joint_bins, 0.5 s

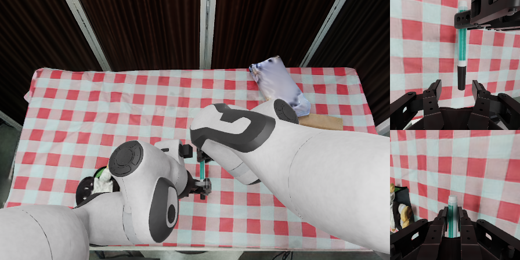R joints -32 1 60 -154 63 153 -77, 359 -12 102, -2 47 -88, 5 -88 -47, 14. L joints -48 -17 4 -171 -51 164 -44, 258 10 120, 2 -35 -94, 5 -93 35, 48. Camera 109 -7 895, 39 3 -92, 5 -100 -1

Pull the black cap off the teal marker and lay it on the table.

128 126 128 128 129 127 128 0 123 139 128 133 106 132 145 144
